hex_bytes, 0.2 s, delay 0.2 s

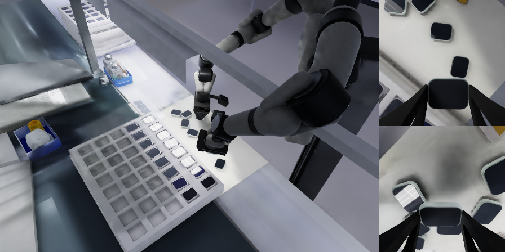R 47 809 870, -7 100 0, -5 -1 -100, 47. L 86 739 618, 10 90 42, 97 0 -24, 47. Camera 846, 0 71 70, 100 0 0

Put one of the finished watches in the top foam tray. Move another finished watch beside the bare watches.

8638828057FD7F77768B97AC79D7DA82A7F57728C9
